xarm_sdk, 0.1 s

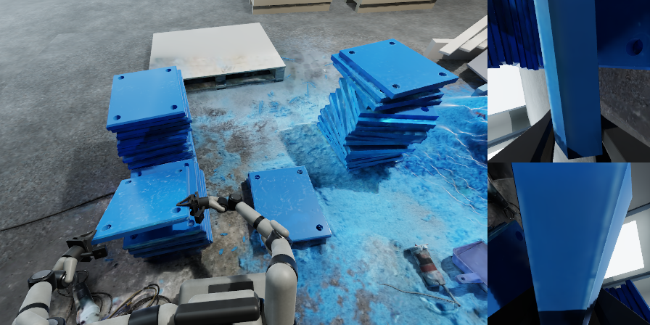R 445 197 401, -9 100 -1, 39 4 92, 32. L 343 529 424, 86 -14 -49, -49 2 -87, 32. Camera -53 -66 1318, 62 -4 -78, -9 -100 -2
right.set_servo_cartesian([445.4, 197.2, 401.1, 90.7, -22.8, -175.4])
right.set_gripper_position(298)
left.set_servo_cartesian([342.6, 529.4, 423.9, -119.4, -3.2, -97.7])
left.set_gripper_position(305)

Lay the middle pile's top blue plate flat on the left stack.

right.set_servo_cartesian([459.1, 192.0, 401.7, 91.1, -22.9, -177.0])
right.set_gripper_position(0)
left.set_servo_cartesian([355.3, 528.6, 434.2, -117.3, -3.5, -97.5])
left.set_gripper_position(0)
